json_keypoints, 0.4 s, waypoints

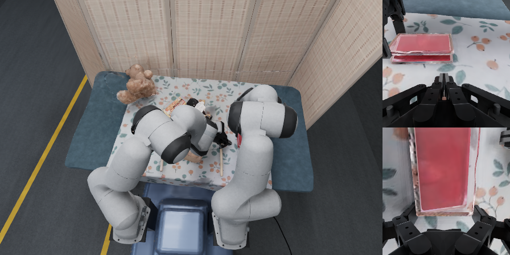R 501 -352 21, -1 27 -96, 0 96 27, 83. L 396 -253 34, -3 -75 -66, -100 0 4, 1. Camera -153 -41 1196, 48 1 -88, 4 -100 1
{"right": {"points": [501.6, -384.9, 136.0, 500.5, -401.5, 6.5, 501.0, -302.6, 34.6]}, "left": {"points": [398.7, -163.4, 113.2, 385.2, -253.2, 34.1, 406.2, -253.3, 33.3]}}

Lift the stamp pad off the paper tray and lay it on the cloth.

{"right": {"points": [501.6, -384.9, 136.0, 500.6, -382.2, 12.0, 500.9, -321.8, 29.1]}, "left": {"points": [406.3, -168.2, 115.3, 396.9, -259.9, 37.9, 416.9, -259.8, 37.8]}}
